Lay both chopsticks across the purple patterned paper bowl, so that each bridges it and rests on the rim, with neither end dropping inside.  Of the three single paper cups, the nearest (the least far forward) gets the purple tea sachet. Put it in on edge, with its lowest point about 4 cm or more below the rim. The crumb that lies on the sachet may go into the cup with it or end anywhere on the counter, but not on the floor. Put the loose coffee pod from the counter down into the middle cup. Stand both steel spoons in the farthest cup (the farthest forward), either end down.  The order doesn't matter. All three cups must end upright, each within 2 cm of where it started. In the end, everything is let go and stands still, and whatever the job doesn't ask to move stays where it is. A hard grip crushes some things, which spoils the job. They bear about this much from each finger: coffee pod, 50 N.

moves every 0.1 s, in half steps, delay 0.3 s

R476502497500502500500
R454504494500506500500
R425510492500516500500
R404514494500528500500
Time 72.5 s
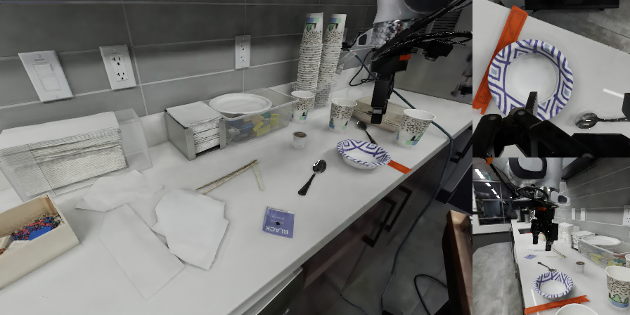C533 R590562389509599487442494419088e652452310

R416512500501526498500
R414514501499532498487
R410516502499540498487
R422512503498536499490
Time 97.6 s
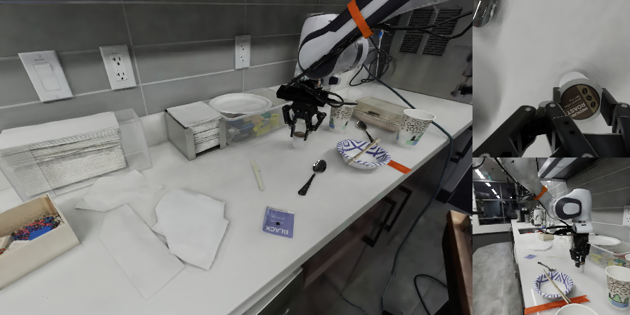C533 R552593425500600500415500553044e613470340

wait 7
R501482502
R503466505
R519442514
R535424523
R558408536
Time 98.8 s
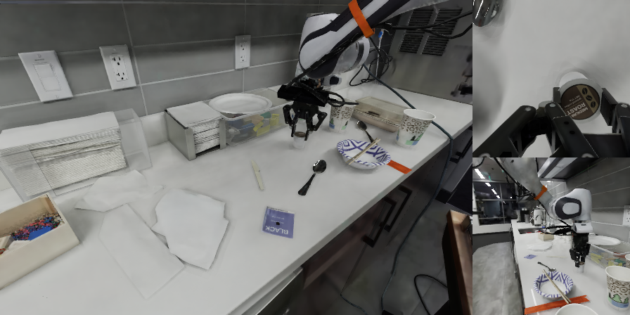C533 R553592426500600500416500554044e614469339

R573400547
R583398557
R588398560
R590402563500498494490
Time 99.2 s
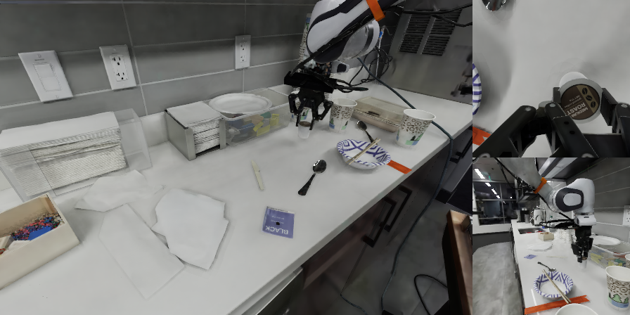C533 R559581430498600500416498554044e619466337

R591406565500496494490
R585426563500492492490
R581442562500490492490
R573458556498488491490
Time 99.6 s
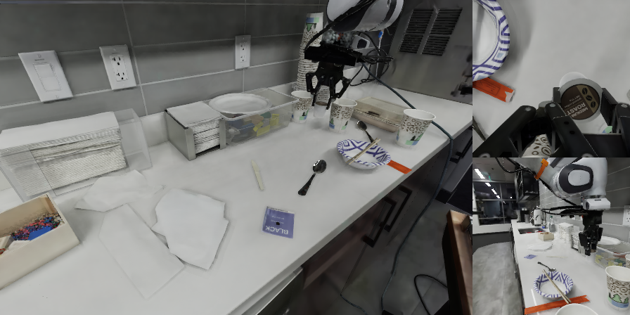C533 R573566439497600500416497554044e625462336

R569476556498488491490
R563486555498490491490
R555496552498492491490
R546502549498492491490
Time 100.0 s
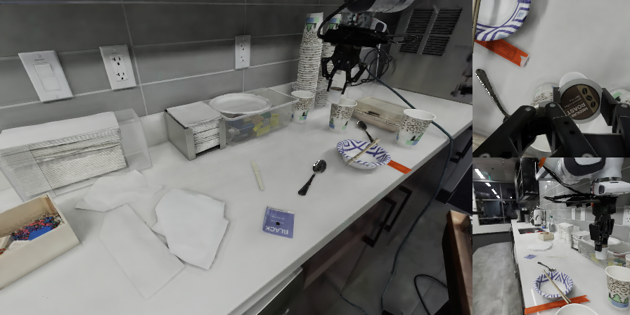C533 R585559446497600501413497550044e629462337

R526504537498494493490
R519506533498496493490
R514506531497498495490
R514506531497500495490
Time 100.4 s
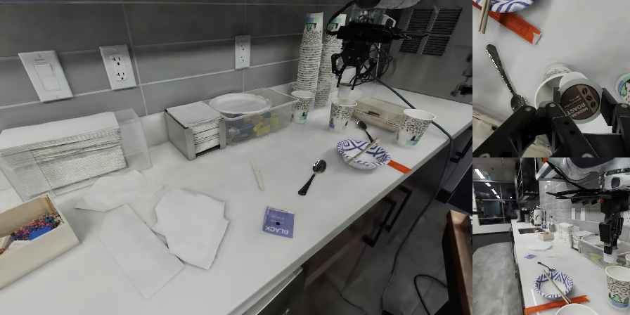C533 R593558452498600501411497546044e630462339

R514506529
R512506529
R510506528
R508506528
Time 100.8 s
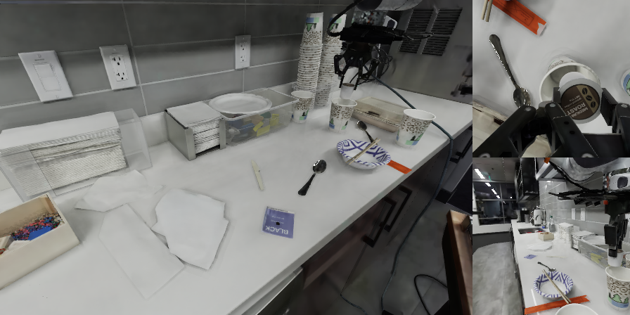C533 R596559454499600501411498546044e630463341

R507504525
R502504521
R498502520
R495500517
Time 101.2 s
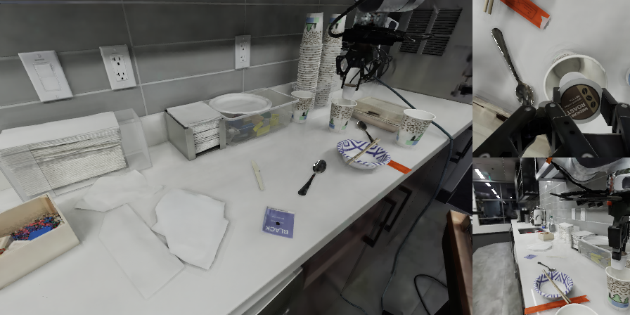C533 R599560456499600501411498546044e630464342

R495500517
R495500515
R495500515
R495500515
R496500513
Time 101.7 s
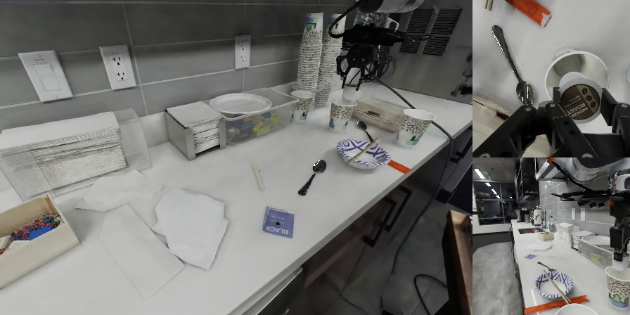C533 R599560456499600501411499546044e629464343

R498498508
R499498504
hold
R501496498
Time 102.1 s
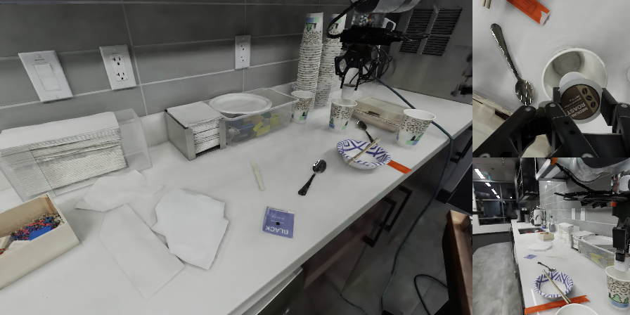C533 R598561458500600500411500546044e628465344

R501498496
R501498496
R501498496
R501498496
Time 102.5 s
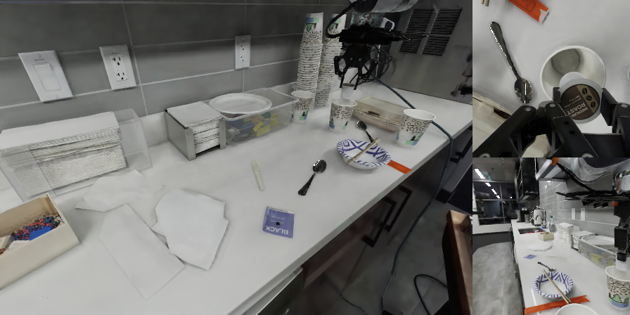C533 R599560458500600500411500546044e628466345

R499498496
R499500496
R499500496
R499500496
R499500496
R499500496
R499500496
R499500496
R499500496
R498514491
R497528489
R497540491
R494548498
R493552504
R493554508
R494556513
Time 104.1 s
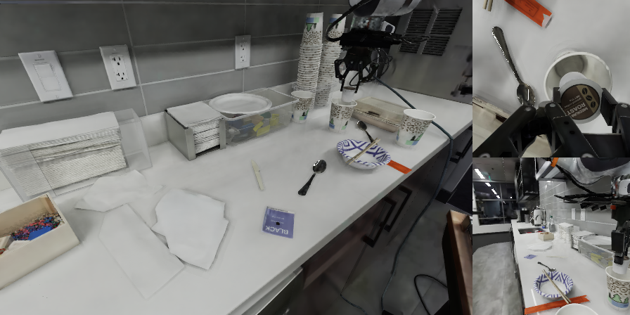C533 R599564456500600498411501546044e628466345

R495558515
R495546515
R495540517
R495536517
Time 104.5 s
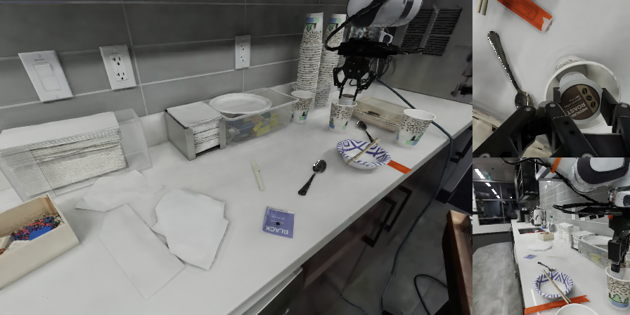C533 R599571455500600498412501547044e627466345

R495534517
R497532518
R497532516
R497530516
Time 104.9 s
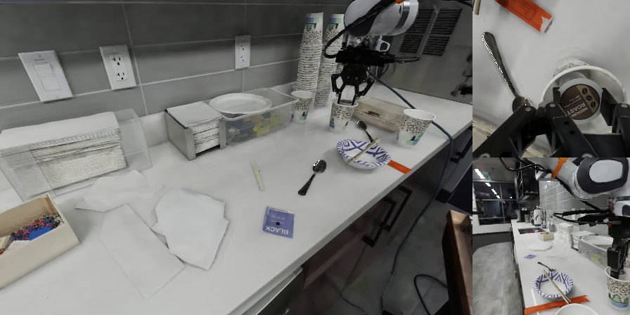C533 R598575455500600498412501547044e626468347

R497530516
R497528518
R497522518
R497518518
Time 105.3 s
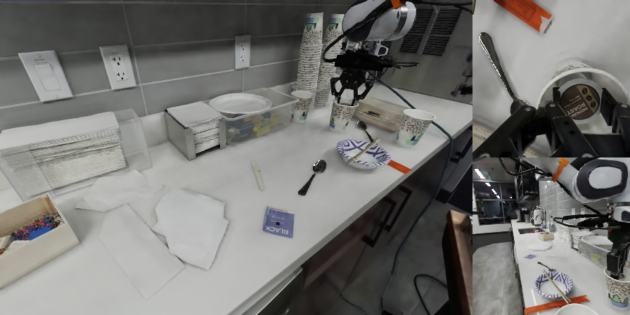C533 R598578455500600498412501547044e625468347

R497514518
R497512516
R498510514
R499506510
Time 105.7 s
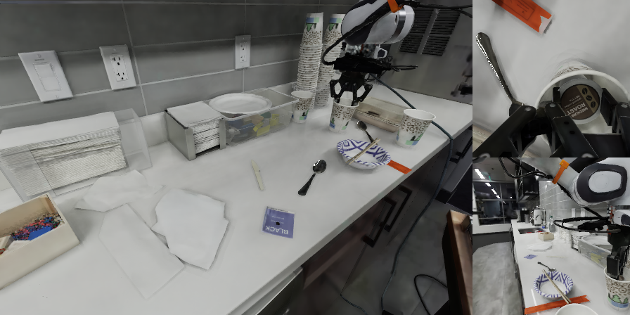C533 R598580455500600499411501546044e625469348

R500502508
R500498506
R499496504
R499496504
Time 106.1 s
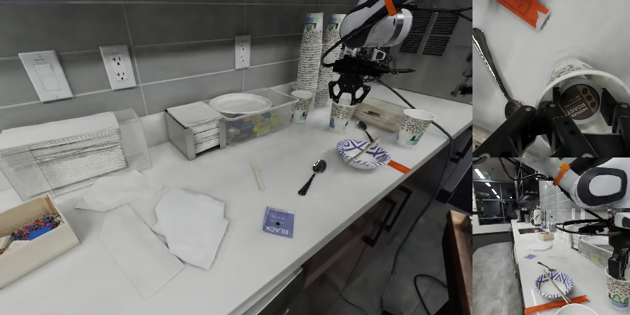C533 R598581457500600500411500546044e624469349

R499498504
R499498502
hold
hold
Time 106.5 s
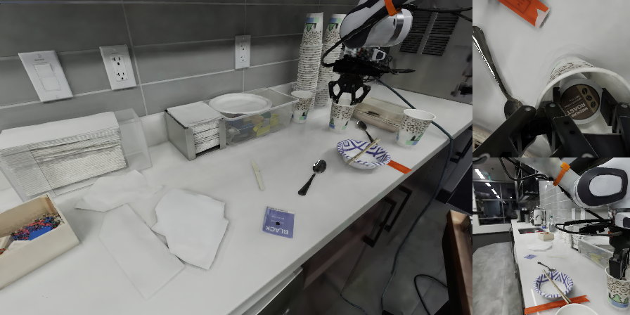C533 R598581457500600500411500546044e624470349

hold
hold
R501500498498500499514
hold
hold
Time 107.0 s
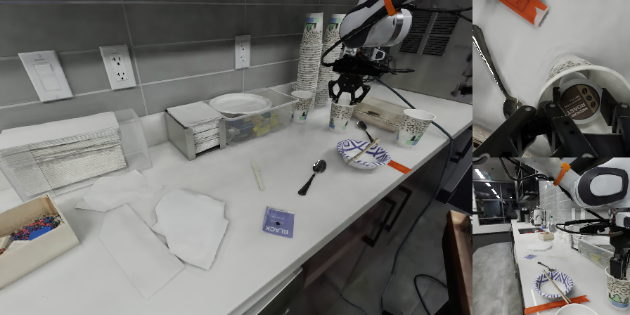C533 R598581458500600501411500546044e624470349

R501500498498500499496
R501500498
hold
hold
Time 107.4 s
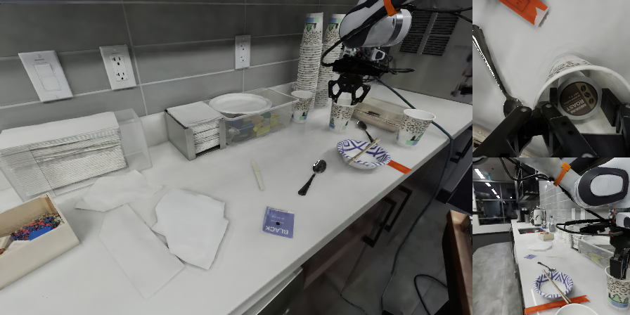C533 R598581457500600500411500546050e624470349

hold
hold
hold
hold
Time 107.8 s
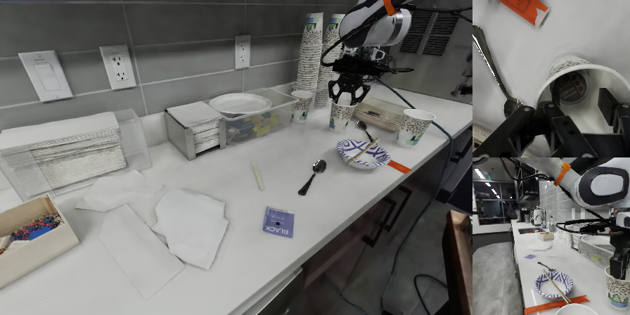C533 R598581457500600500411501546046e624470349

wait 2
R500476500
R500452500
R509420492
R518394481
R541406456507496496512
R560428434512490493512
R558458426513488491510
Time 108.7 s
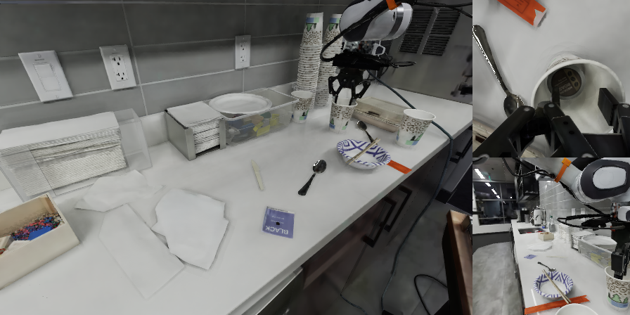C533 R597574458499600499411500546046e626468347

R558492413519484491512
R557514409524480490512
R549524414523480492512
R544532415522482496500
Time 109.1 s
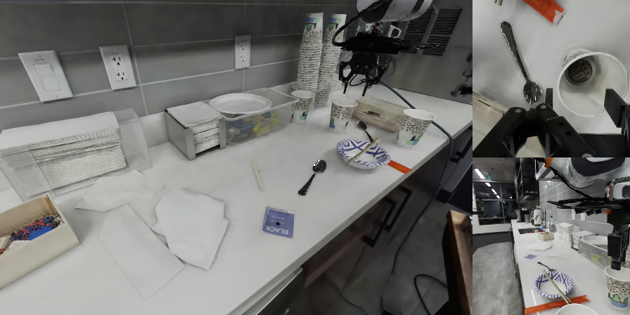C533 R605564453502600504409501541058e632462339

R538532424521484498500
R534532431520484498500
R521524444515488498500
R513522452513492500500
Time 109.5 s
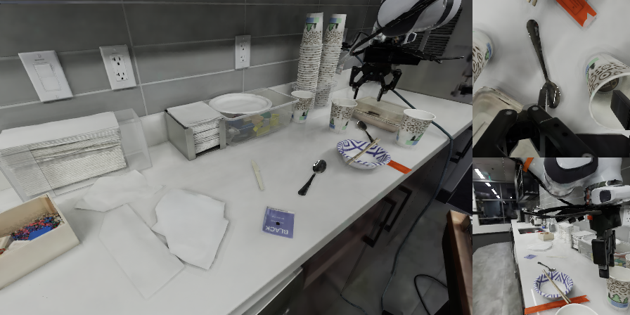C533 R613569445506599514405501532070e639457330

R508518461512494502500
R506518466512496502500
R507518469510498501500
R507516471510498501500
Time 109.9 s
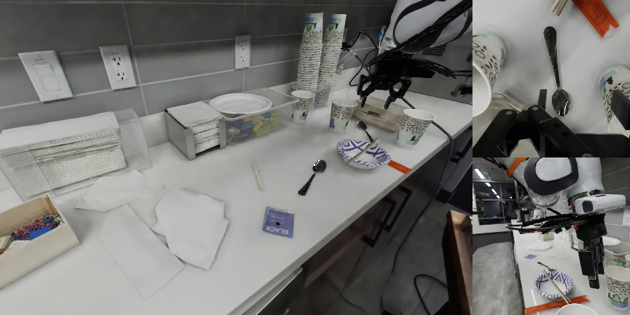C533 R616573440507598519404502526070e643455326

R504514472510498501500
R504514474510498501500
R504512474508498500500
R503508476508500502500
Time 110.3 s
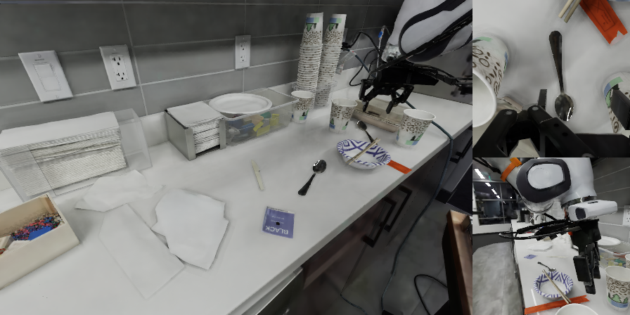C533 R618575438507597521403502524070e644455325

R502502480508500502500
R499500483508500502500
R499498483505502504500
R499498483505502504500
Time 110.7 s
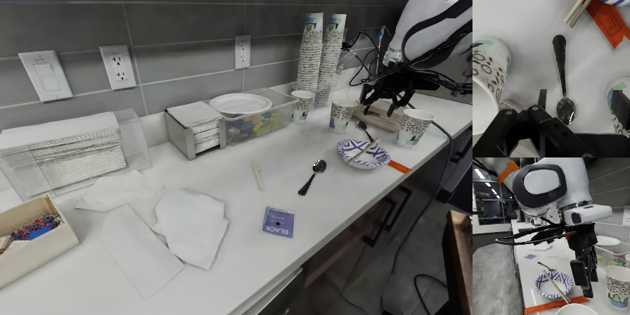C533 R618577437508597523403502523070e645455325

R499498483505502504500
R498498485
R498498487
R496498493
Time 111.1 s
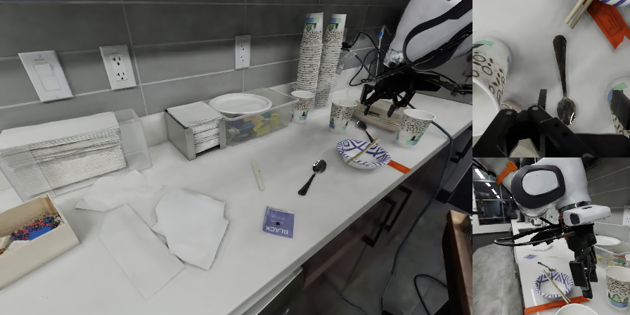C533 R618577436507597524403501524070e645455324

R495498496
R496500501
R497502503
R501502504
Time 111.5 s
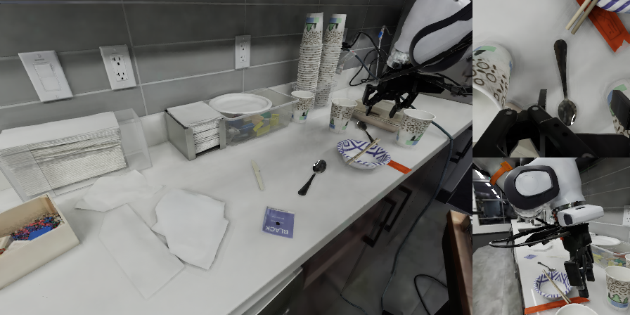C533 R618577434506597525403500524070e647454322

R501502504
R501502504
R501502504
R501502504
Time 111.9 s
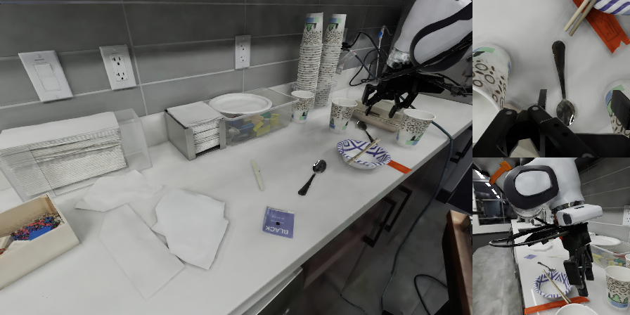C533 R618577434506597525403500524070e647454322

R501502504
R501502504
R501502504
R501502504
R501500504
R500498506
R501498504
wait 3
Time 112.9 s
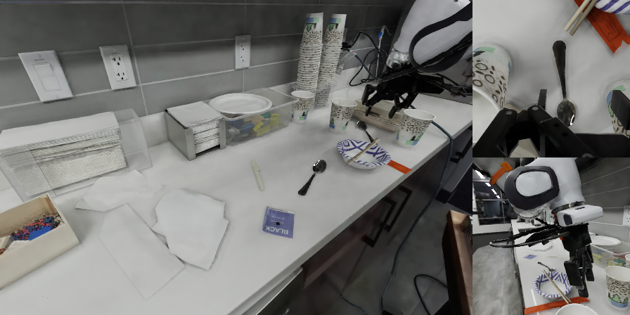C533 R618577434506597525403500524070e647454323

hold
R501528498
R501554498
R499580498
R500594494
R498574491
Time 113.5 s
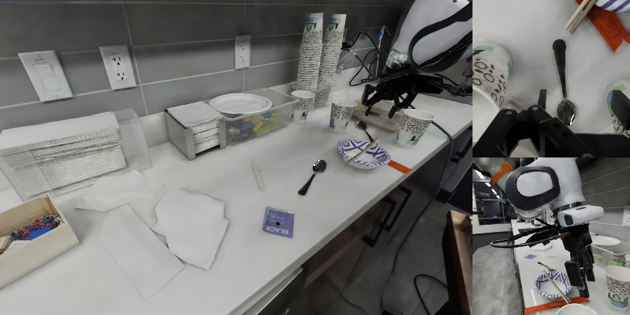C533 R618579435507597525403500524070e645455324

R498566491499500502500
R498554493
R498544491
R498542491
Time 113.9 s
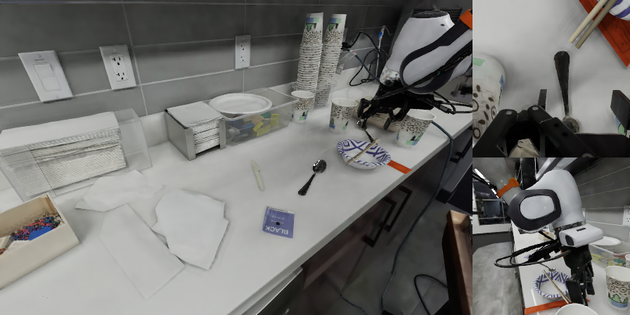C533 R618590435508596525403502523070e640457331

R498536491
R497532491
R497526491
R497522491
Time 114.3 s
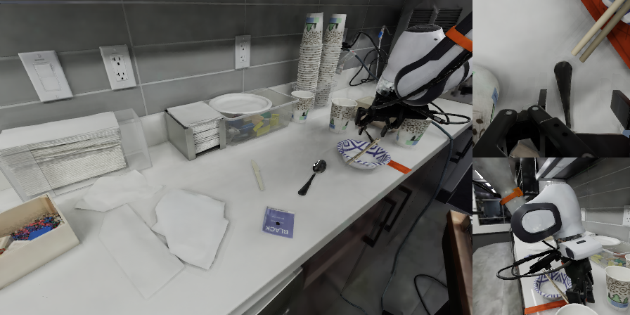C533 R619597435508596526403502524070e636459335

R496522493
R498520493
R498514493
R500508494
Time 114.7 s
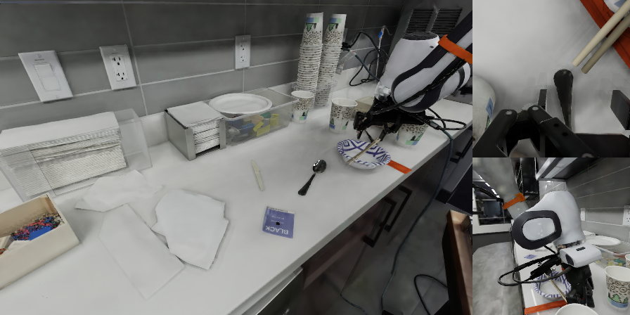C533 R618600435508596526403502524070e634460337

R500504494
R500502494
R500502494
R500502494
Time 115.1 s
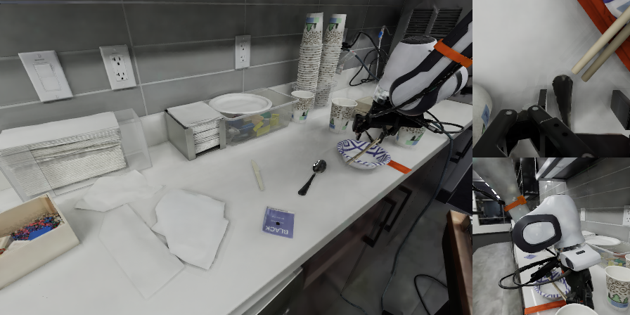C533 R618602435508596526403502524070e633461338

R500500492499498502488
R500498492499498502488
R501496490498500501478
R504500487498500501488
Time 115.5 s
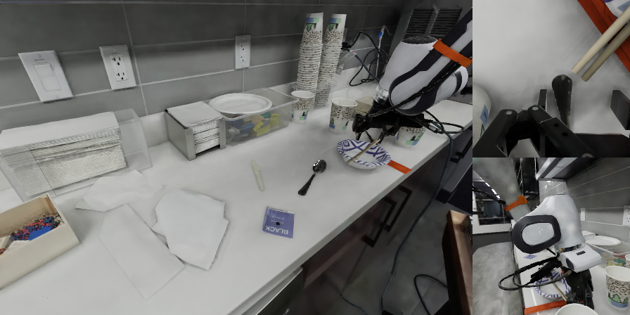C533 R618602435507596526403501523068e633461338

R504500487498500499477
R503496482496500499488
R503496482496500499460
R503498482496500499465
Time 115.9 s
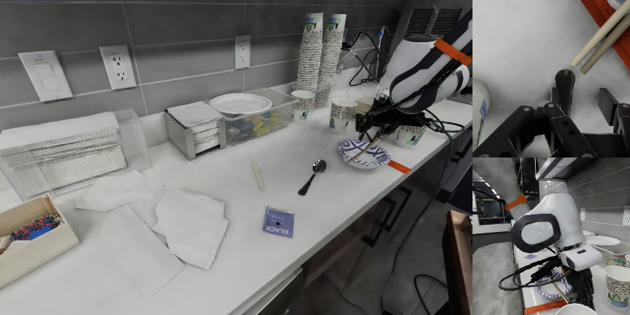C533 R618600436506596527403500523045e634461338

R503498482496500499467
R503500482496500499476
R503500484496500499484
R503500484496500499484
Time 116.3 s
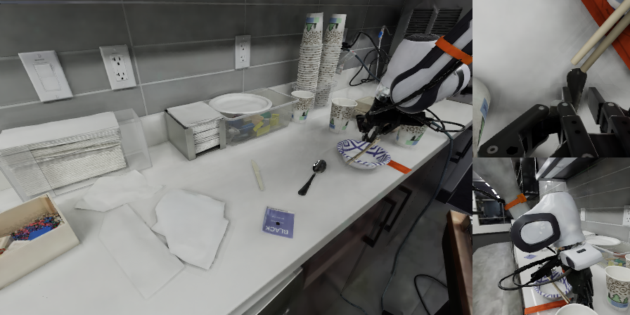C533 R618600436506596527403499523016e634460337

R503500484496500499484
R502500486
R502500488
R500500494
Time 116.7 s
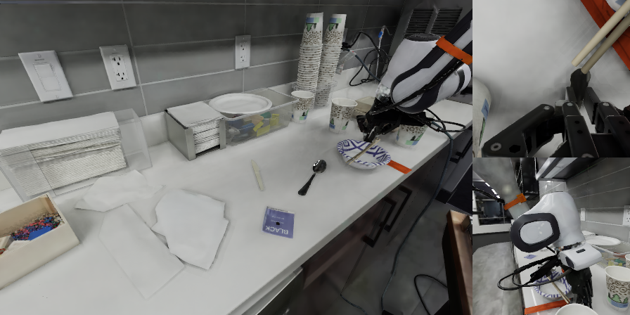C533 R618600435506596527403499523016e634460337

hold
hold
hold
hold
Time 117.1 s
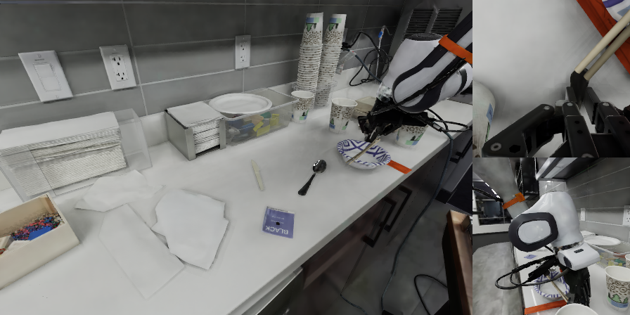C533 R618600434506597525403500523016e635460336

hold
hold
R499480504
R497458503
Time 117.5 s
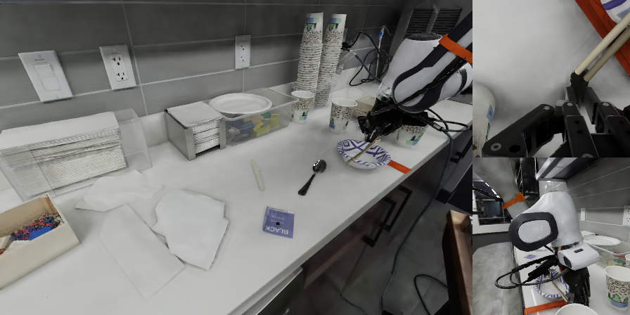C533 R618600434506597525403500523016e635460336

R489426507496508507490
R481398513493516517490
R472376517487524528490
R463366518483526535490
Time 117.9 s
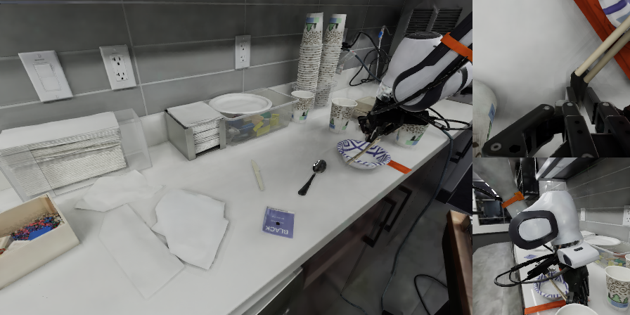C533 R618598432507597523402502522016e637459334

R459368519480528540490
R460376523479528542490
R463386526479530542490
R467396532480530540490
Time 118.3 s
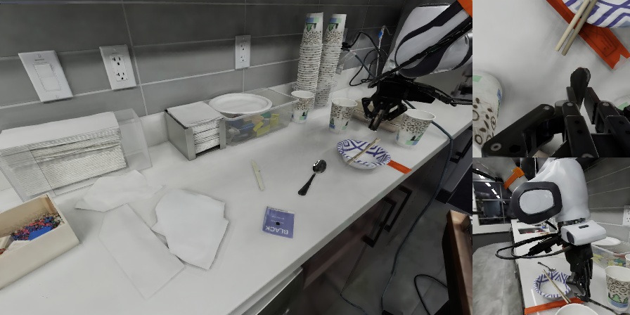C533 R614581432496599514407491535016e643455327

R468404536478532539490
R468408538478532539490
R466412544478532539490
R465414548478534539490
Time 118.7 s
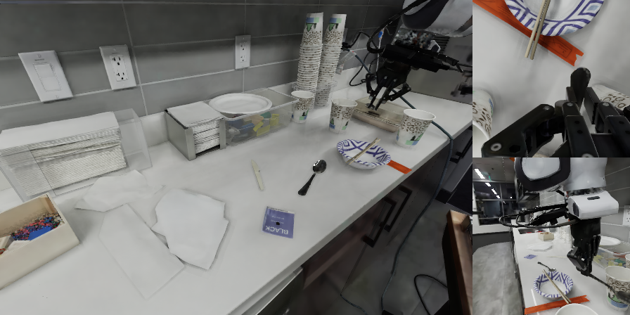C533 R609566433477597503416479551016e647454323

R463422554478534537490
R464430558477536535490
R463442560478534531490
R465450560479532527490
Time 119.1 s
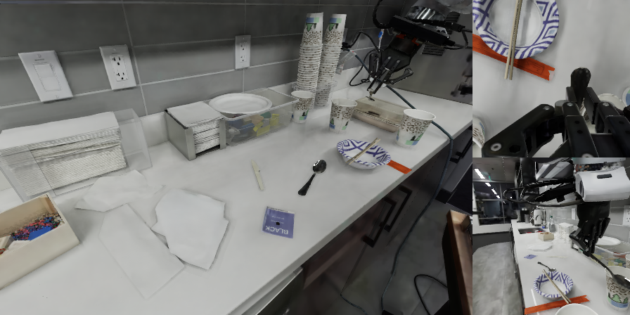C533 R604552434458591495429471564016e647455324

R469460560480528523490
R474464559483526522490
R482476551490520514490
R491486545493516508490
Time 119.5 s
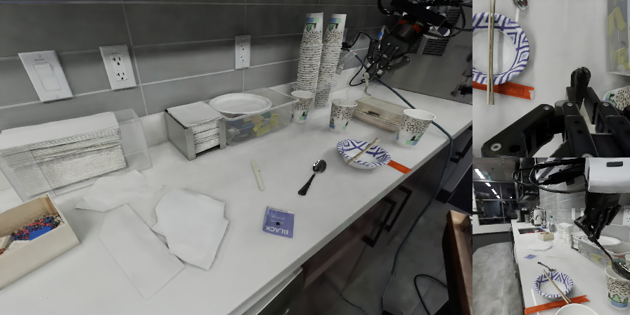C533 R599544437444582492443468576016e646455327

R495492538496512505490
R496494534497510503490
R498494533498510501490
R498494533498510501490
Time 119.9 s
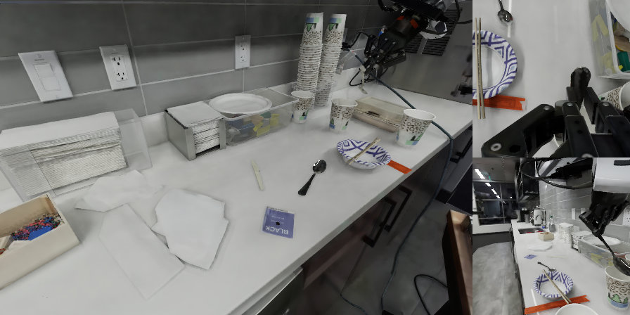C533 R597542440439579491448469579016e645456330

R498496529499508502490
R498498520
R497500510
R497500503
